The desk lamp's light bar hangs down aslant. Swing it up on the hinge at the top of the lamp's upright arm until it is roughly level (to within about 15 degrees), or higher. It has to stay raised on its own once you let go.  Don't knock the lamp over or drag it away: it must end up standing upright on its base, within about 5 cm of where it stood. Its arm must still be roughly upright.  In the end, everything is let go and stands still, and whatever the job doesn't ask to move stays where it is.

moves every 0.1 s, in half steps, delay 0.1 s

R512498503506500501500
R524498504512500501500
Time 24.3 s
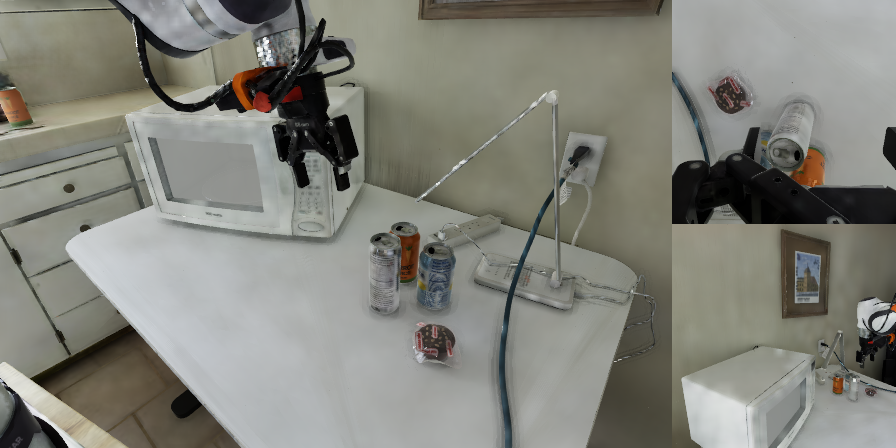C530 R494562381517598487429521567088e413450304

R557494510528502503500
R585494513542502504500
R622490516558502506500
R646490518566504507500
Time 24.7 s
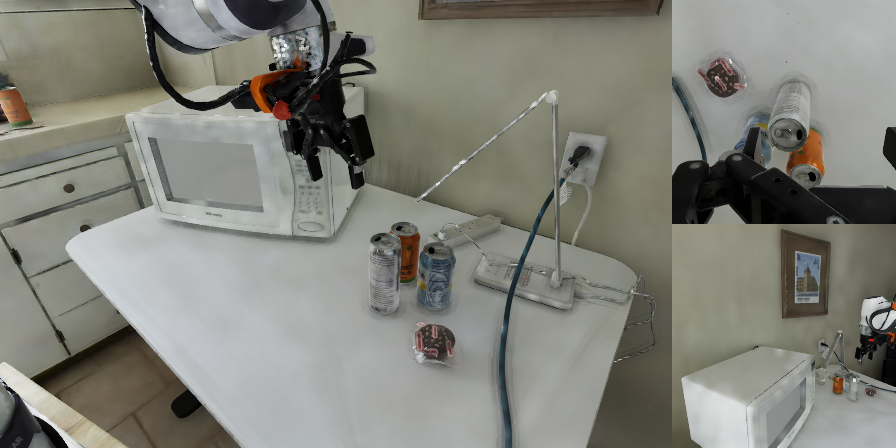C530 R501561383515599502430510571088e414450303

R658490519571504506500
R622492516549502500500
R622492525548502500500
R587492532533500498500
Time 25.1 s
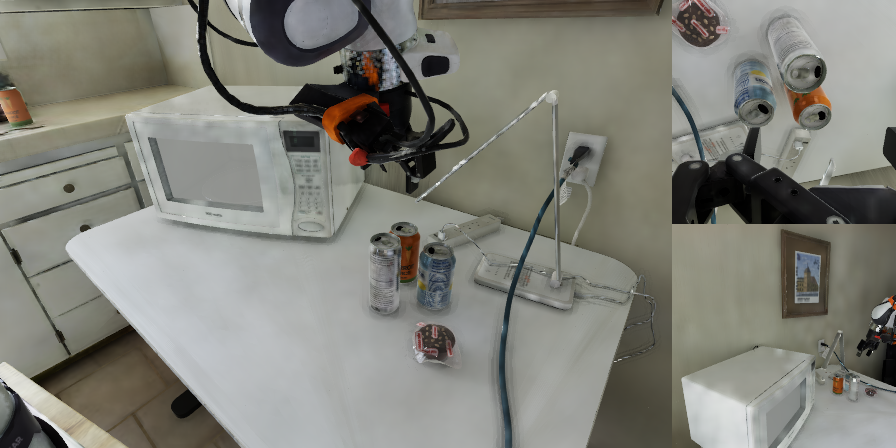C530 R520559383512593534433483572088e421451305

R604488537544500499500
R625486536552500499500
R630486531552500499500
R628490524548500500500
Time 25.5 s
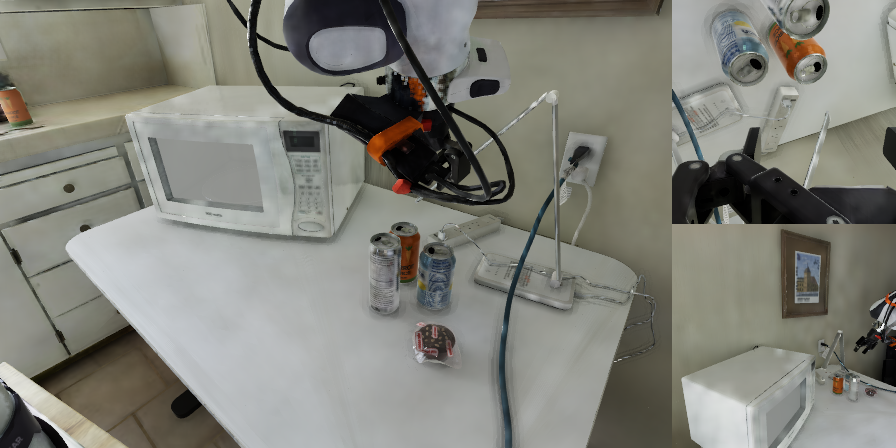C530 R533558387512583555435465567088e427453310

R602492522535498499500
R577494522525498498500
R548494521515496498500
R531492518509496498500
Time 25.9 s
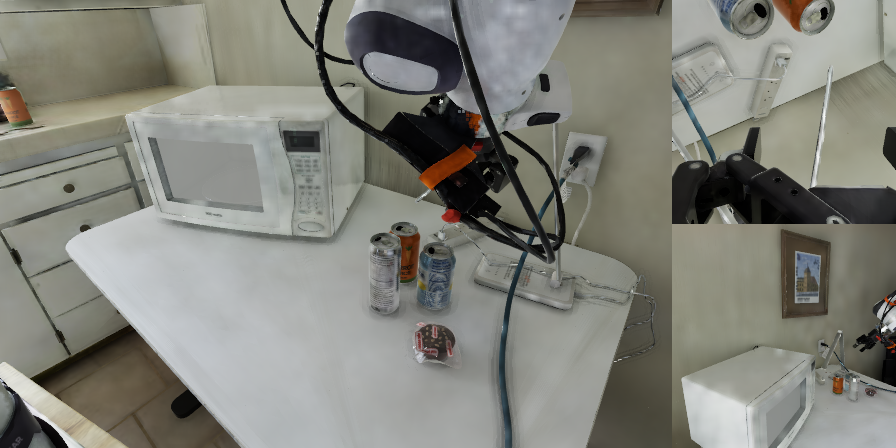C530 R546557388512572568436453561088e436457316

R519492513506496500500
R514490510
R513492505
R514492503
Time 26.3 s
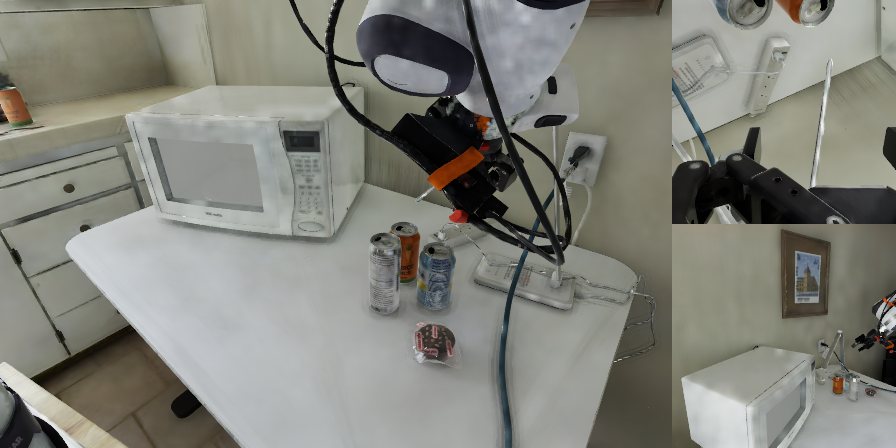C530 R547557390512571570435452559088e438458317

R512496503
R508498502
R504500501
hold
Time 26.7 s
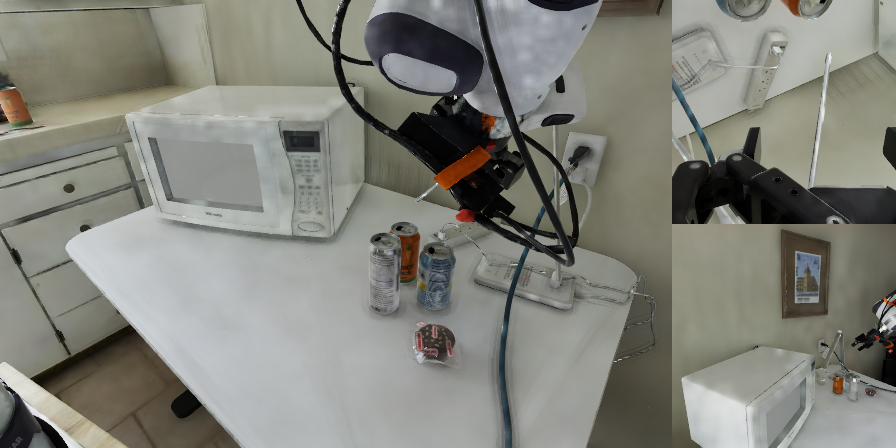C530 R549556390511569571435451558088e439458318

hold
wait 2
R502506515504502499491
R507512531510502501491
R518530568522502502486
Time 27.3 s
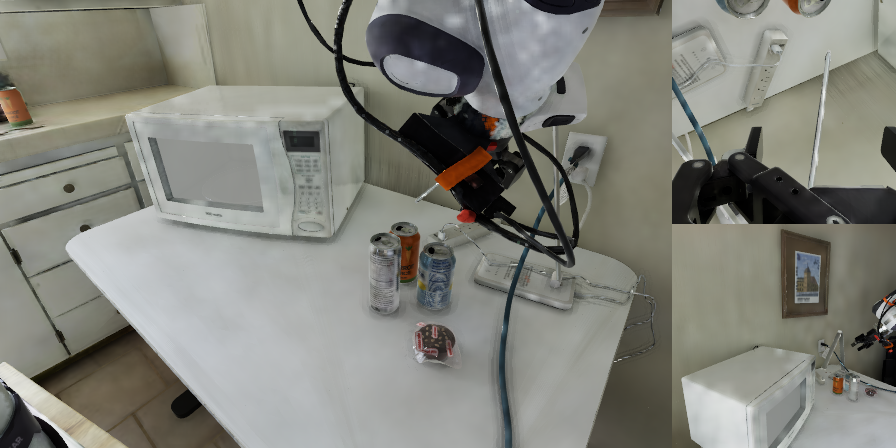C530 R549556391512568572435450557082e440459319

R530546602532502502493
R542562628536502503486
R550572638534504503492
R552570635528502503486
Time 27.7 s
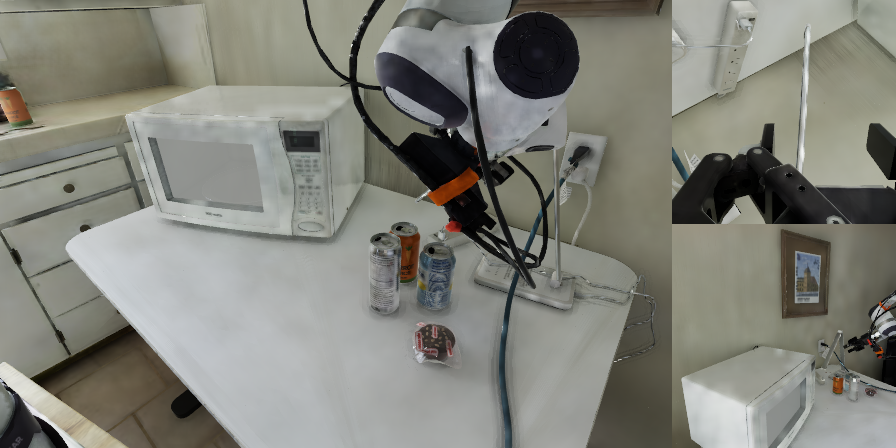C530 R552561405512555583436440549066e446464325

R550564628520502503493
R545548608512502501486
R539536590506502500492
R531522566502502499486
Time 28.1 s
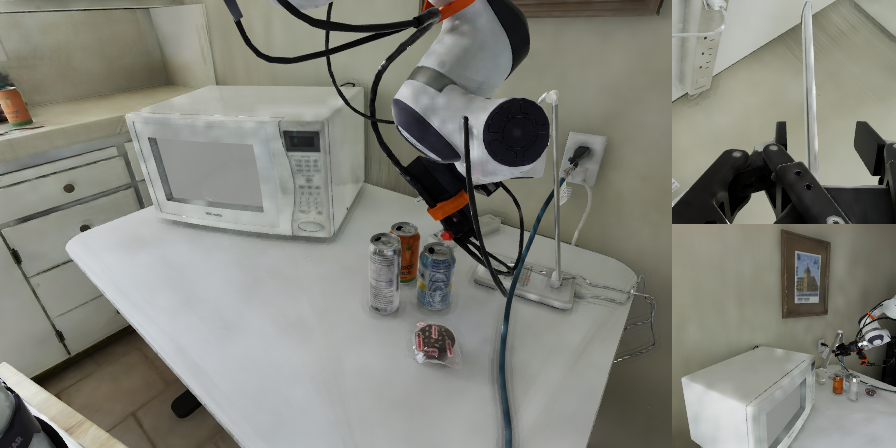C530 R557570423512545588437434542050e455475334

R526516546500502500493
R520510526498502500460
R513506514498504501461
R509504506498504501463
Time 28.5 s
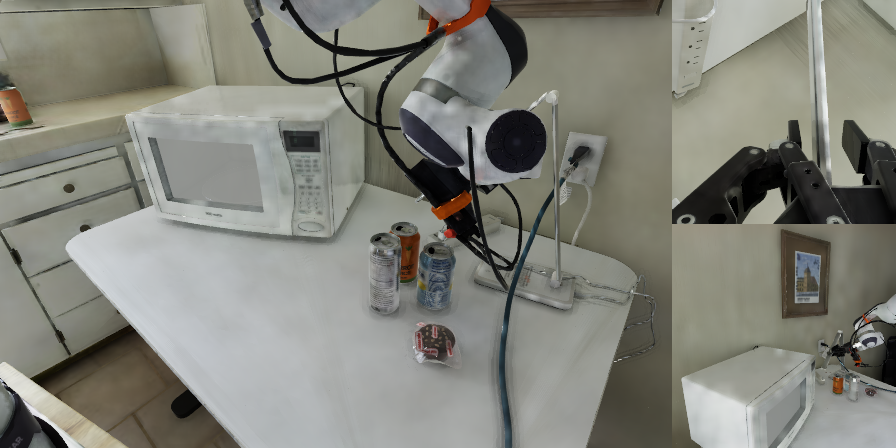C530 R560572430511544589436434540031e459480337

R505502503497504503474
R505502503497504503484
R503502503497504503491
R504502501497504503491
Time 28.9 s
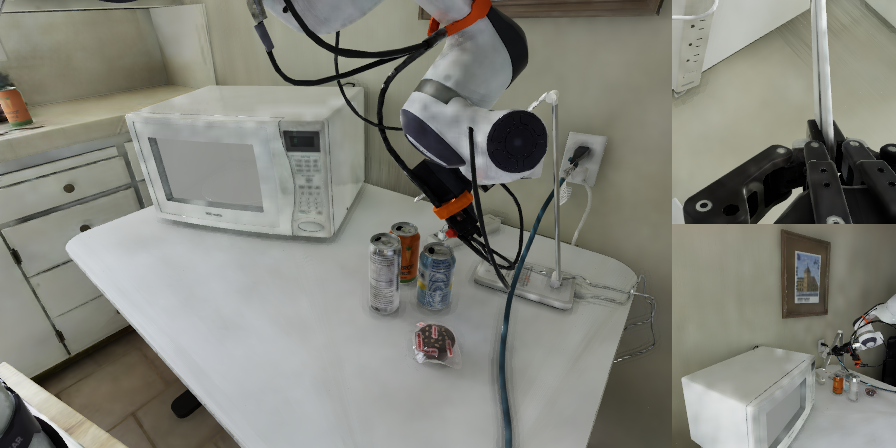C530 R560572430511544589436434540009e459481338

R504502501498504501491
hold
hold
hold
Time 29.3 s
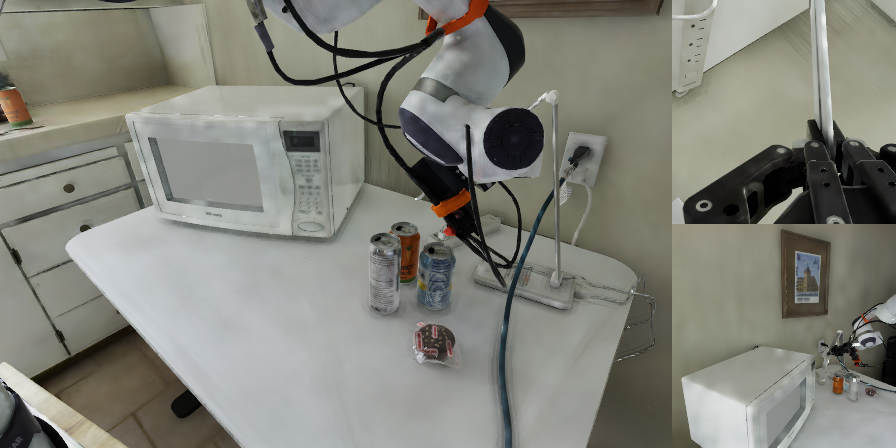C530 R560572431512544589437434542009e459481338

R501502496
R501502496
R501502496
R501502496
R501502496
R501502496
R501502496
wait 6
R493492504503500505491
R485486509506500510491
R471464517514500524491
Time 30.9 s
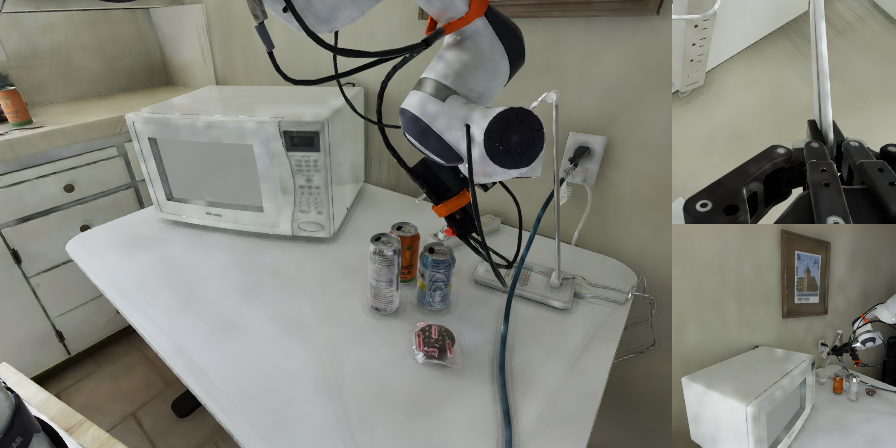C530 R561573431513545589438434542009e459481338

R456442528522500535491
R444418535530498543491
R436402540535498548491
R435394537537498551491
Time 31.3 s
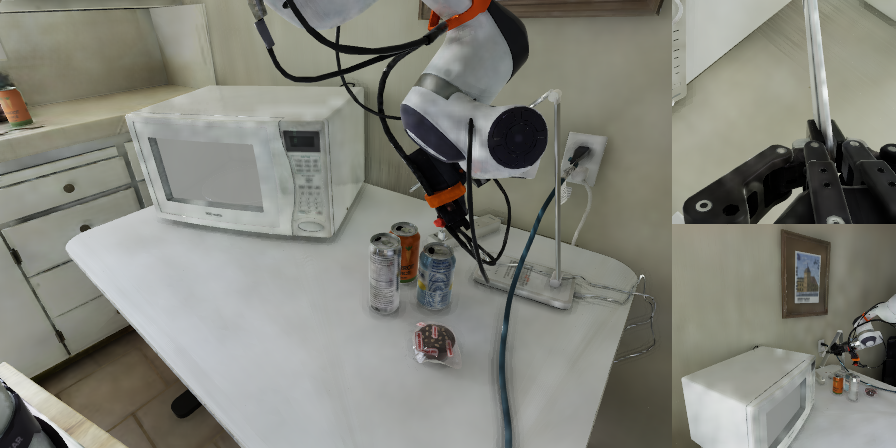C530 R558568433508539592449423538009e459480336

R436388533539498551491
R441382528541498552491
R445378523540498553491
R452376519540500553491
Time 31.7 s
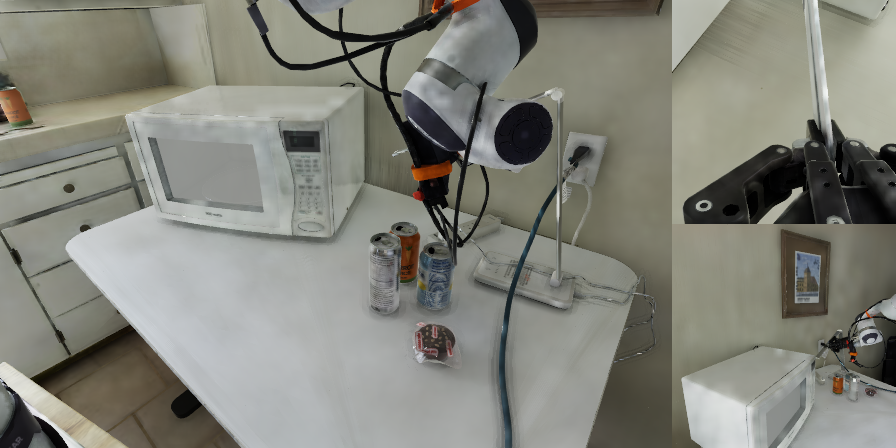C530 R553555438501526597469408525009e458477333

R457374516540500553491
R464382512537500549491
R467388506534498546491
R472408503528498536491
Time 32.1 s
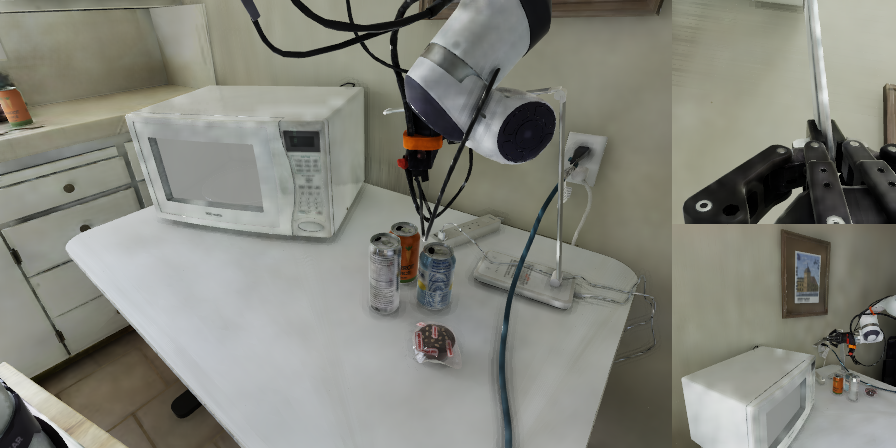C530 R551541440498510599492401510009e458475330

R475426500524498527491
R475446500518498517491
R475458502514498512491
R475464502512498509491
